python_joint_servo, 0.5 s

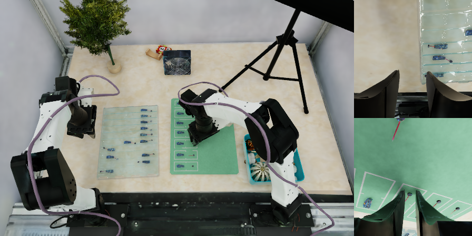R joints 42 118 84 -57 4 104, 268 -31 17, 1 -6 -100, -89 -46 2, 14. L joints 11 82 63 -56 3 10, 258 352 112, 24 -1 -97, -1 -100 1, 40. Camera -155 16 959, 49 2 -87, 0 -100 -2
right.servo_j([0.737, 2.066, 1.465, -0.997, 0.078, 1.822])
right.gripper.move(0.014)
left.servo_j([0.184, 1.435, 1.091, -0.974, 0.052, 0.182])
left.gripper.move(0.040)

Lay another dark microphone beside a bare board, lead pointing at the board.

right.servo_j([0.739, 2.051, 1.586, -1.121, 0.082, 1.632])
left.gripper.move(0.039)
